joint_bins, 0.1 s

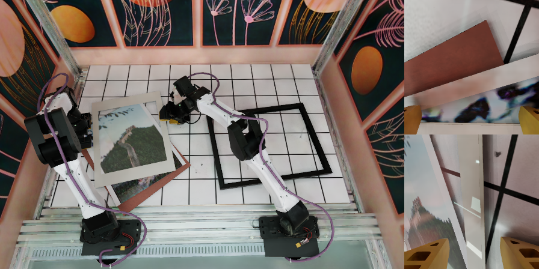R joints 38 155 136 -42 -33 37, 439 135 26, 1 68 -73, 13 -73 -67, 41. L joints 22 123 90 -58 1 -80, 371 453 18, -1 -1 -100, 98 21 -1, 79. Camera -165 1 948, 50 -1 -87, -2 -100 0

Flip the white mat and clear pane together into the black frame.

125 126 125 131 129 126 114 128 128 128 128 128 128 220
